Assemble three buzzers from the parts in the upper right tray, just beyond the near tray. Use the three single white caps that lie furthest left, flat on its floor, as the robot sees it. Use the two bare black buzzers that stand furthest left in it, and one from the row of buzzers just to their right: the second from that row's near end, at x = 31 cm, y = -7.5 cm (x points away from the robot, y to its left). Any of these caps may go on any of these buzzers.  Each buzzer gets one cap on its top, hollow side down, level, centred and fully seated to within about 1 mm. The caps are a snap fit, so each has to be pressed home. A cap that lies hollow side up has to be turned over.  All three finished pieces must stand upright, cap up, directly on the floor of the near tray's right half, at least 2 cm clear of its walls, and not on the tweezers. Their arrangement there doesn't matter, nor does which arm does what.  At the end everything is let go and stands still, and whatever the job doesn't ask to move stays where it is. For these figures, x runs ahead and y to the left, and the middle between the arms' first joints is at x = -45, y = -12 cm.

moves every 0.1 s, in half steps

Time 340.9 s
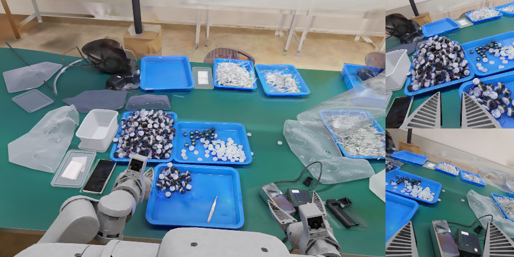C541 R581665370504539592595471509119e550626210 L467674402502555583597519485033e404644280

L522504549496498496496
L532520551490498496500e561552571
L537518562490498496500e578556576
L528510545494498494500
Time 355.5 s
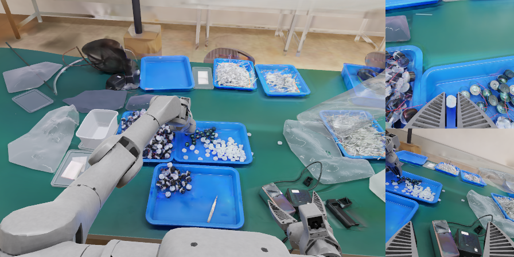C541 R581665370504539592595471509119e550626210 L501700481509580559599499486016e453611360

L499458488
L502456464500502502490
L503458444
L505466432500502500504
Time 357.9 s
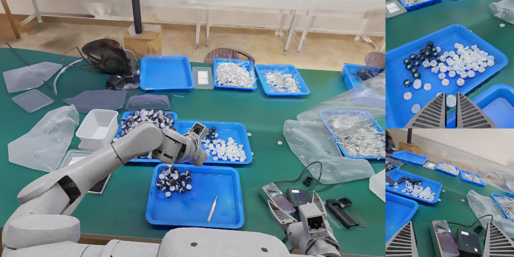C541 R581665370504539592595471509119e550626210 L520690428533575557583506444016e419624343

L520560327484528501490e442484463
L509548359486520499504e457488470
L502528412490512498500e473492481
L500510464496504500500e490496492
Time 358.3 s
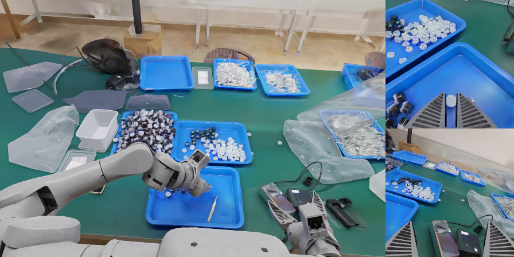C541 R581665370504539592595471509119e550626210 L522698404540580545575501433016e411622338

L500502492
hold
hold
hold
hold
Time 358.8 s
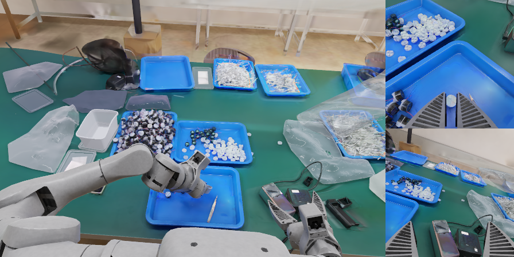C541 R581665370504539592595471509119e550626210 L522698403540580545575501433016e411622337

hold
hold
L502504502
L502508502
L500508502
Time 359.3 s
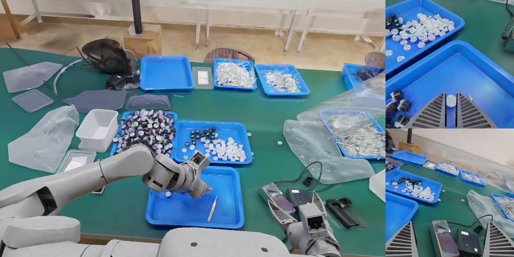C541 R581665370504539592595471509119e550626210 L522699403540580545574500433016e411622337

L498510502
L498512502
L498512502
L498512502500500500490
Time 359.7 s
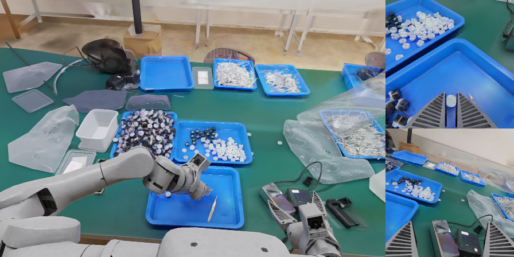C541 R581665370504539592595471509119e550626210 L522701403540580545574500433016e411622337

L498512502
L496512504500500500504
L496510504
L496508504
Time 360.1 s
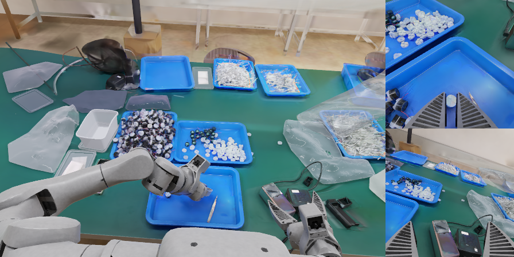C541 R581665370504539592595471509119e550626210 L522702403541580545574500433016e411623337

L498508502
L498508502500498500490
L498506502
L498506504500500502504
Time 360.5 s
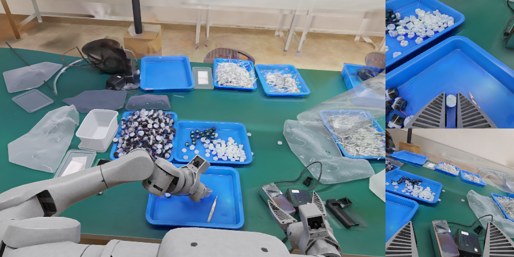C541 R581665370504539592595471509119e550626210 L522703403541580545574499433016e411623337

L496508504
L496508502
L500500500500500500500
L500500500500500500490
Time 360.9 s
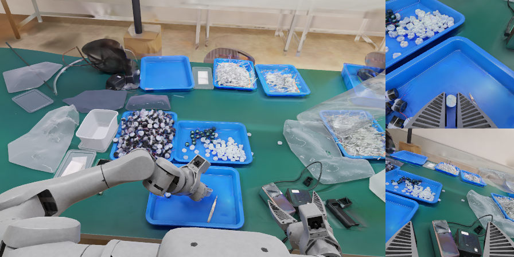C541 R581665370504539592595471509119e550626210 L523703403541580545574500433016e411623337

hold
L500502500500500500504
L500500500500500500514
L500500500500500500513
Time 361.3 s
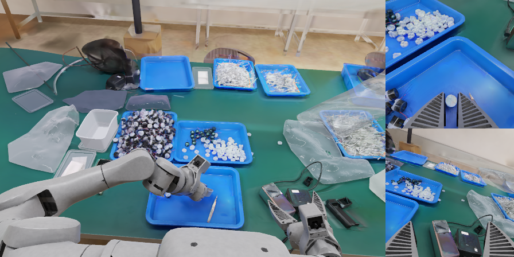C541 R581665370504539592595471509119e550626210 L523703403541580545575500433023e411623337

L500498500500500500508
L500494500
L500478498
L500460498
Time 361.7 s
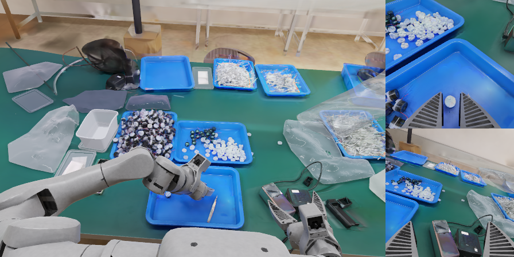C541 R581665370504539592595471509119e550626210 L523700403541580545575499433027e411622337

L489432523
L480410543
L482440537
L491482518
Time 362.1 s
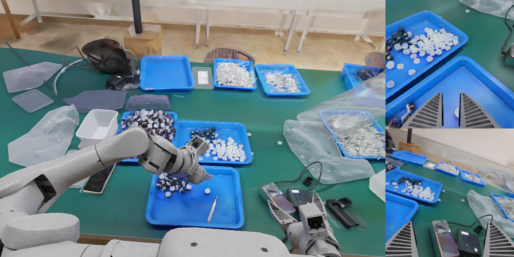C541 R581665370504539592595471509119e550626210 L521687408541579545575499433027e410616340

L496502502
hold
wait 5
L500500504e502500502
L503502516e504498506
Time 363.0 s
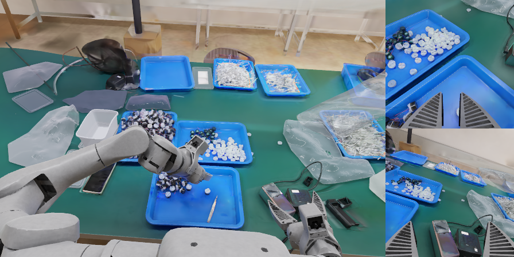C541 R581665370504539592595471509119e550626210 L520688409541580545575499433027e410616341

L510502532502502498500e508496510
L510500552504502496500e513496513
L509502564e517494519
L509504574502502496500e523492523
